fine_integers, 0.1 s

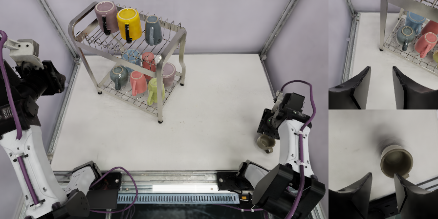R 179 -414 102, 34 -22 -91, -41 -91 7, 39. L 271 369 378, 94 1 -35, 1 -100 -1, 36. Camera -126 2 848, 50 2 -87, 0 -100 -2
17945,-41386,10177,28692,-5989,5867,3884,27116,36935,37832,-25681,-66,-17914,3621

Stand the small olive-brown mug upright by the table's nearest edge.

done
